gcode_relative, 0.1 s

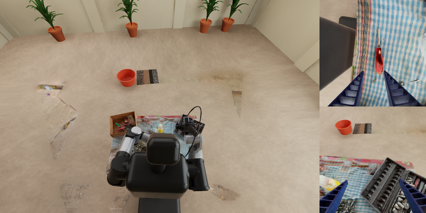R 442 -218 247, 81 13 -57, 16 -99 0, 103. L 120 -19 80, -21 22 -95, 97 20 -16, 42. Camera -99 -11 1308, 56 1 -83, 2 -100 0

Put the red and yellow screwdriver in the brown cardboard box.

T2 G91 G1 X-0.5 Y-0.2 Z0.4 A0.0 B0.0 C0.0 S42.4
